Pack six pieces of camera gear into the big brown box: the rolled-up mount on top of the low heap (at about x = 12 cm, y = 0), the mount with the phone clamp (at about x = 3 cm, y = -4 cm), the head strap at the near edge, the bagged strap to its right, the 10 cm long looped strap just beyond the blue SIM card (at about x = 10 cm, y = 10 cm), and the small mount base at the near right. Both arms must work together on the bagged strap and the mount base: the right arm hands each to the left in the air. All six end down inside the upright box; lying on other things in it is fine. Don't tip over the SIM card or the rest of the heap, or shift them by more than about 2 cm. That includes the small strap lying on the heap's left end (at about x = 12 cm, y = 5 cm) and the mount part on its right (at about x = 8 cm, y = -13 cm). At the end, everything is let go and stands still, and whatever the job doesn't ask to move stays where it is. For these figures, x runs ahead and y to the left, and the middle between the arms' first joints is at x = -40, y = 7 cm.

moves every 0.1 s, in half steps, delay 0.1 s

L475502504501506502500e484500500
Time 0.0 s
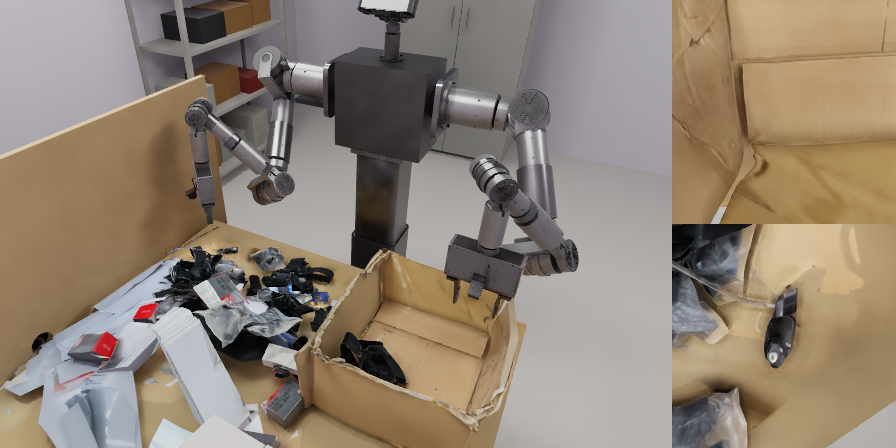C534 R401705553497600497468502595080e456686566 L576693441500600502414499550080e625673462

R499496498 L406506514504518507500e439494496
R497496499 L324510535504536512500e385486498
L267504561501550511500e342472505
L240494586494558510500e319454517
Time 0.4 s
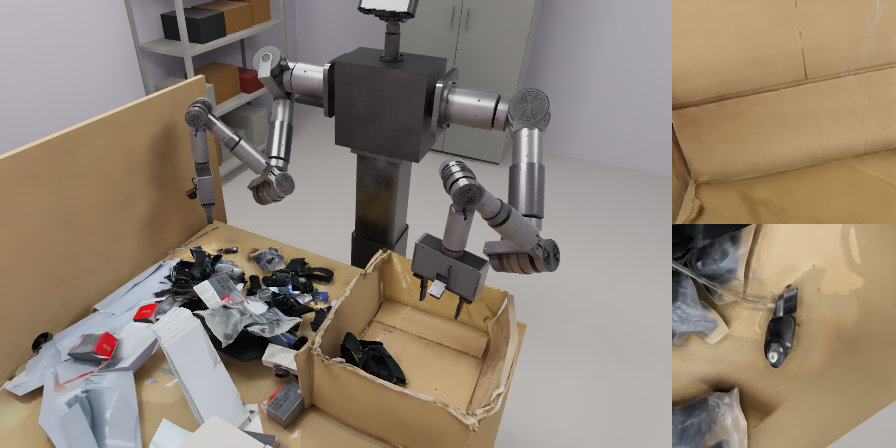C534 R401705553497600497468502595080e456686566 L551697446496600505424494565080e610671462

L241480606488558511500e318440533
L276472610484554508500e337432544
L324470598483546507500e370438544
L397476562487528505500e422458532
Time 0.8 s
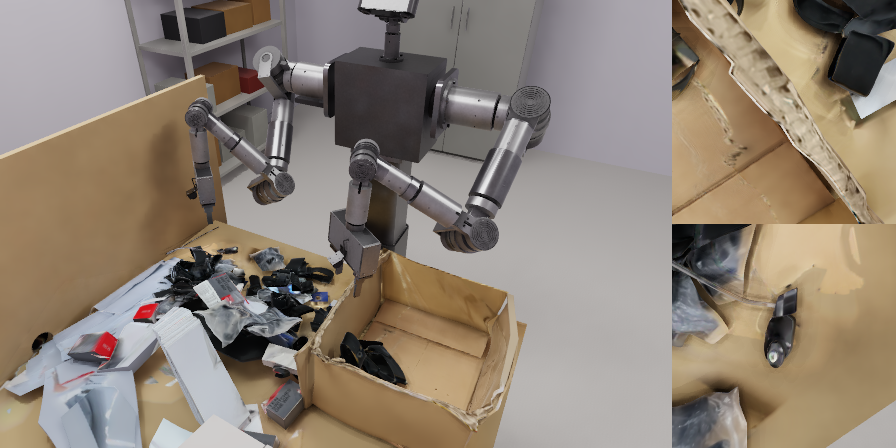C534 R401705553497600497468502595080e456686566 L501695466491600498457498590080e578660468

L456482528495510503500e467482515
L490492507
L498494501
L499496498
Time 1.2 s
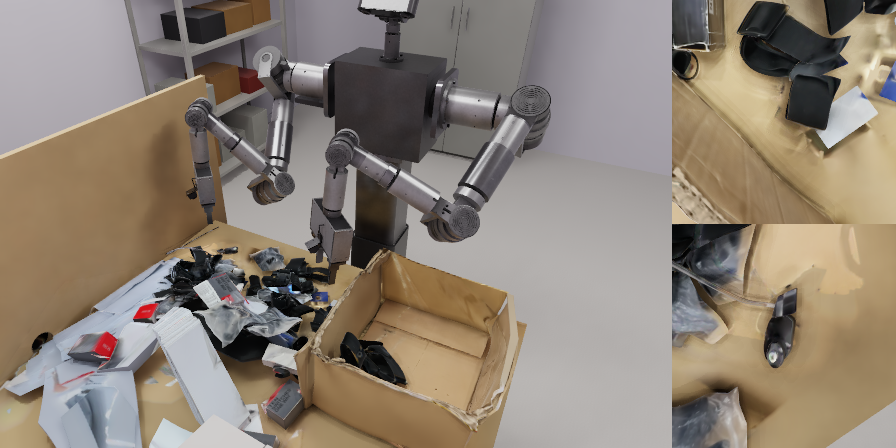C534 R401705553497600497468502595080e456686566 L492693472490599494464501593080e568657472

L497496499
L498494501
L500496500
hold
L502542508499496494500e494520514
L510634531497486477500e481562549
L523694556495480464500e472588579
L524658558494486472500e477572571
L513574536498496488500e490536537
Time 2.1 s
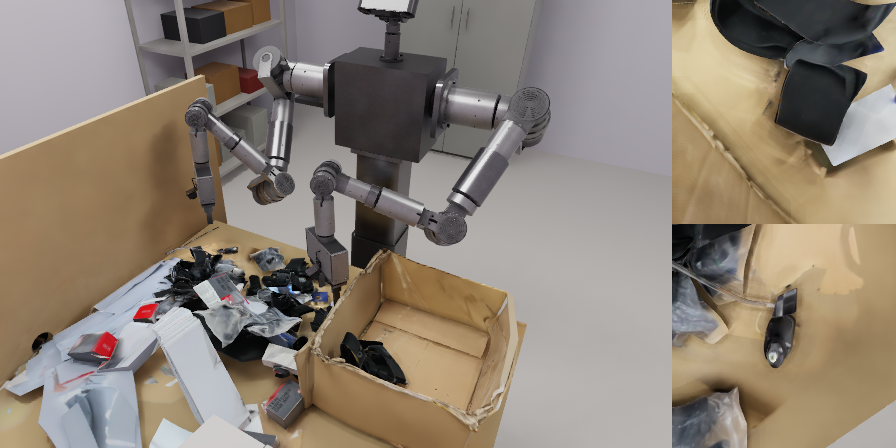C534 R401705553497600497468502595080e456686566 L495719477507599490455512589080e565666480

L503516514
hold
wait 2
L502518499504500495500e496498505
L507558496508498485500e484496513
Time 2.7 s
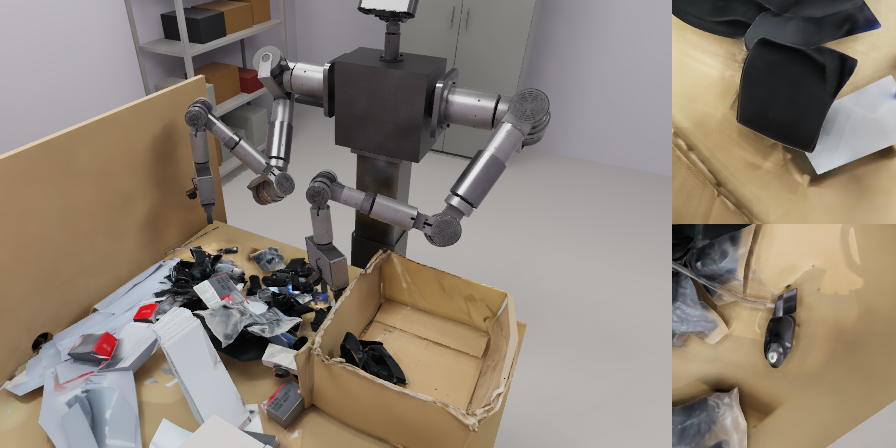C534 R401705553497600497468502595080e456686566 L496725480511599489455514588080e564670485

L518584495509496479500e477496521
L519570497508496482500e483498518
L509530500504498491500e491498509
hold
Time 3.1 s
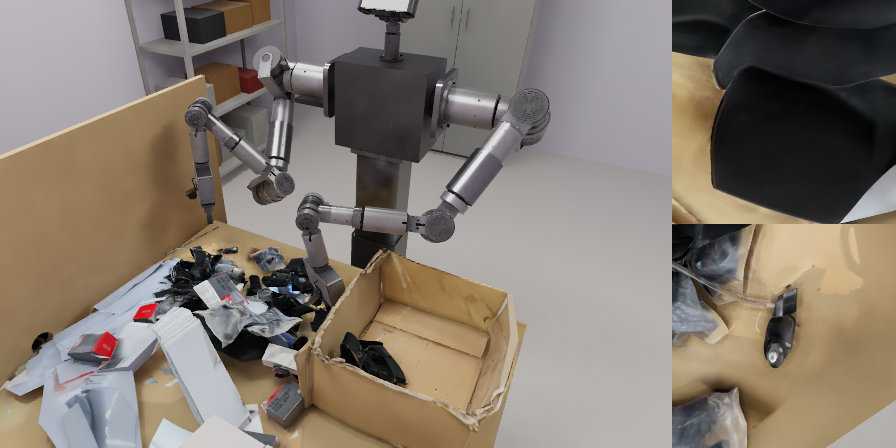C534 R401705553497600497468502595080e456686566 L499739479523597495455515588080e561670488

hold
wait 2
L500498500500500500495
L500498500500500500495
L500500500500500500492
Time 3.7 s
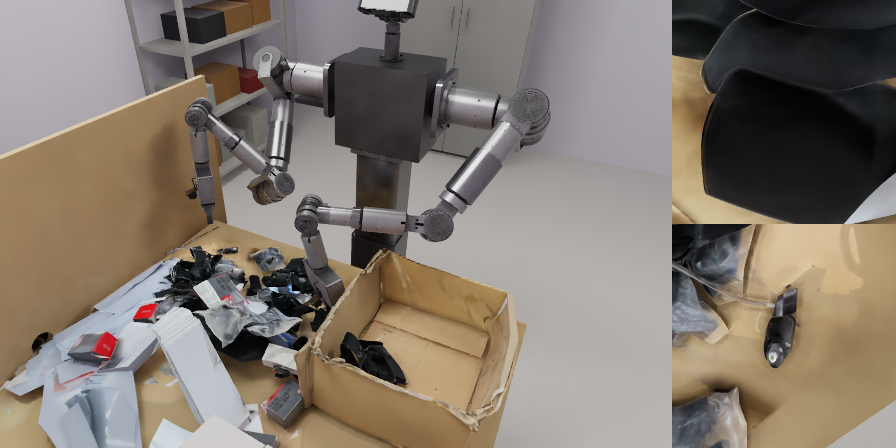C534 R401705553497600497468502595080e456686566 L499739479523597496455515588077e560670488

L500500500500500500492
L500500500500500500492
L500500500500500500492
L500500500500500500492
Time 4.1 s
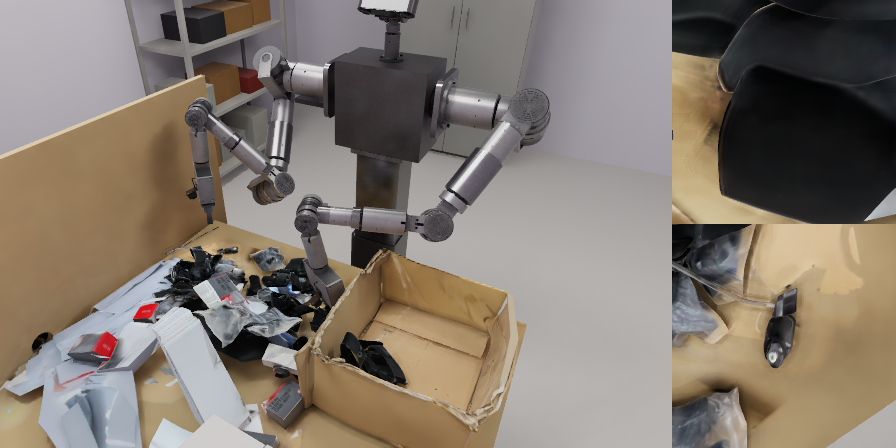C534 R401705553497600497468502595080e456686566 L499739479523597496455515588065e560670488

L500500500500500500492
L500500500500500500492
L500500500500500500492
L500500500500500500492
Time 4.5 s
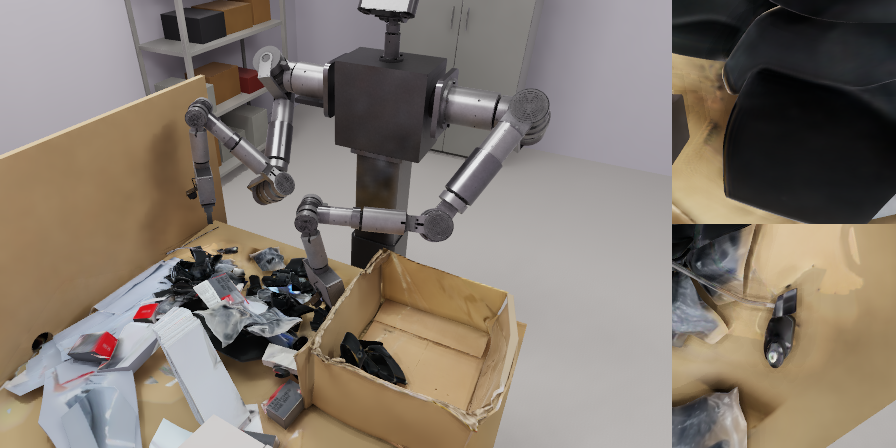C534 R401705553497600497468502595080e456686566 L499739479523597496455515588056e560670488

L500500500500500500492
L500500500500500500495
L500500500500500500495
L500488500500500500506
